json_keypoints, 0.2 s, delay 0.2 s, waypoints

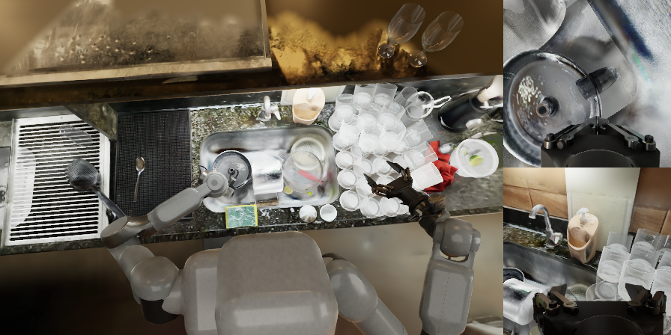R 304 -441 420, 75 33 -57, 41 -91 1, 89. L 358 111 45, 17 -1 -99, -81 58 -14, 3. Camera 111 -14 1377, 23 -2 -97, -8 -100 0
{"right": {"points": [213.1, -480.0, 488.7, 281.5, -390.8, 419.8, 325.9, -490.8, 421.2]}, "left": {"points": [337.4, 112.4, 163.1, 348.6, 117.8, 43.2, 366.9, 104.7, 46.5]}}

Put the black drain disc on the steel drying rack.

{"left": {"points": [346.8, 116.1, 211.0, 363.9, 103.9, 92.4, 380.9, 94.7, 97.5]}}
